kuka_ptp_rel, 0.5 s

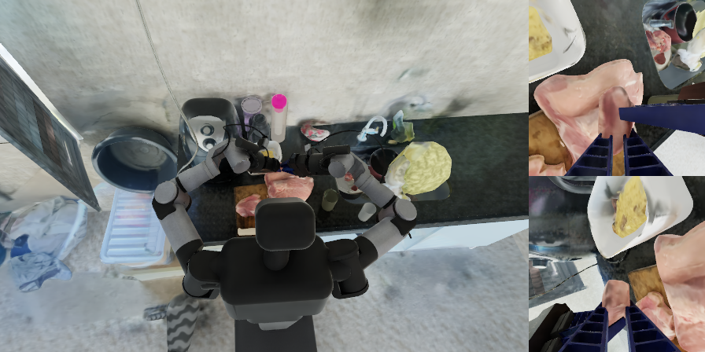R joints -55 -70 33 -106 -107 48 -27, 456 -66 191, 39 75 -53, -25 -47 -85, 18. L joints -89 51 -54 -95 94 64 38, 440 -57 191, 25 -61 -76, -31 -79 53, 12. Camera -192 38 1222, 51 -3 -86, -6 -100 -1

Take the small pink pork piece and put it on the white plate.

R: PTP_REL {A1 -0.12, A2 -0.01, A3 0.05, A4 0.07, A5 -0.03, A6 0.01, A7 0.00}
R: GRIP(0.0)
L: PTP_REL {A1 0.00, A2 0.01, A3 0.01, A4 0.23, A5 0.30, A6 0.03, A7 0.43}
L: GRIP(38.7)
